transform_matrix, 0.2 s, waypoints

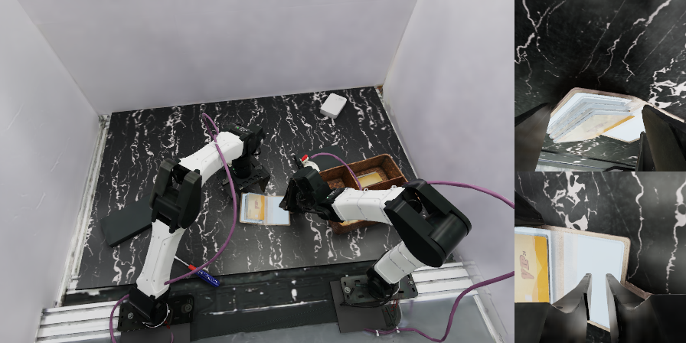R 278 -87 24, 58 36 -73, -2 -89 -46, 15. L 321 24 32, -3 2 -100, 47 -88 -3, 89. Camera -143 26 891, 54 -4 -84, -10 -99 -2
right matrix: 0.816 -0.021 0.578 0.278 -0.281 -0.888 0.365 -0.087 0.505 -0.460 -0.730 0.024; gripper: 0.015
left matrix: 0.883 0.469 -0.033 0.321 0.469 -0.883 0.020 0.024 -0.020 -0.033 -0.999 0.032; gripper: 0.089

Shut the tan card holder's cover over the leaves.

right matrix: 0.836 -0.040 0.547 0.271 -0.264 -0.903 0.339 -0.091 0.480 -0.428 -0.766 0.010; gripper: 0.016
left matrix: 0.883 0.468 -0.040 0.319 0.461 -0.879 -0.125 0.006 -0.093 0.092 -0.991 0.049; gripper: 0.088
